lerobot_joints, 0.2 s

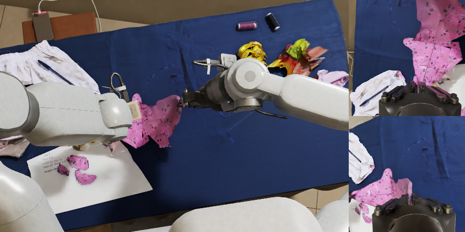R joints -4 36 -47 115 151 -21 57, 382 -35 142, 10 45 -89, -7 -88 -46, 9. L joints 118 79 -51 -119 -100 30 -16, 386 161 135, 26 9 -96, -95 -14 -27, 9. Camera 125 21 1315, 19 -3 -98, -15 -99 0
{"right_j1.pos": -4.1, "right_j2.pos": 36.3, "right_j3.pos": -46.9, "right_j4.pos": 115.0, "right_j5.pos": 151.4, "right_j6.pos": -20.6, "right_j7.pos": 56.7, "right_grip.pos": 10, "left_j1.pos": 118.0, "left_j2.pos": 79.4, "left_j3.pos": -51.3, "left_j4.pos": -118.8, "left_j5.pos": -99.9, "left_j6.pos": 30.1, "left_j7.pos": -15.5, "left_grip.pos": 10}

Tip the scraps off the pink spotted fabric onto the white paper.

{"right_j1.pos": -4.0, "right_j2.pos": 33.1, "right_j3.pos": -46.7, "right_j4.pos": 113.2, "right_j5.pos": 153.6, "right_j6.pos": -23.1, "right_j7.pos": 56.5, "right_grip.pos": 0, "left_j1.pos": 120.3, "left_j2.pos": 82.7, "left_j3.pos": -53.8, "left_j4.pos": -114.5, "left_j5.pos": -99.6, "left_j6.pos": 31.3, "left_j7.pos": -11.9, "left_grip.pos": 0}
